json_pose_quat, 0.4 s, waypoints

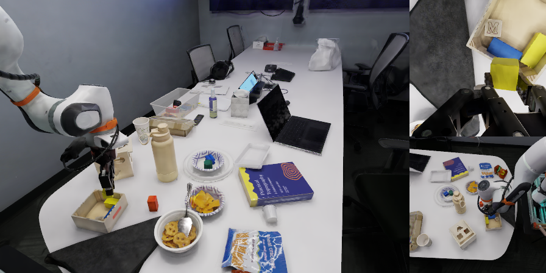R 387 133 140, -21 -5 -98, 76 62 -20, 33. Camera 36 -407 677, 76 38 -53, 42 -91 -4
{"arm": {"position": [0.387, 0.133, 0.140], "rotation": [0.086, -0.428, -0.897, 0.070], "gripper": 0.033}}

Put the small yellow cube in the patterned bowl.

{"arm": {"position": [0.451, 0.034, 0.197], "rotation": [0.059, -0.087, -0.994, -0.033], "gripper": 0.000}}
